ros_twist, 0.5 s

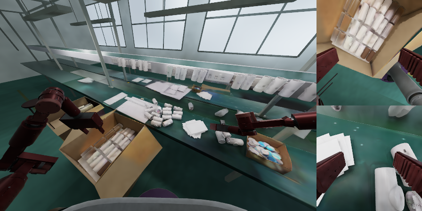R 558 -457 82, 69 -12 -71, -18 -98 0, 70. L 428 404 181, 12 -2 -99, 3 -100 3, 92. Base. Camera 95 -1 648, 79 1 -61, 2 -100 0

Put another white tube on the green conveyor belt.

right_twist: {linear: {x: -0.127, y: -0.044, z: 0.009}, angular: {x: 0.01, y: 0.01, z: -0.04}}
right_gripper: {position: 0.070}
left_twist: {linear: {x: 0.000, y: -0.001, z: 0.000}, angular: {x: 0.00, y: 0.00, z: 0.00}}
left_gripper: {position: 0.092}
cmd_vel: {linear: {x: 0.000, y: 0.000}, angular: {z: -0.005}}
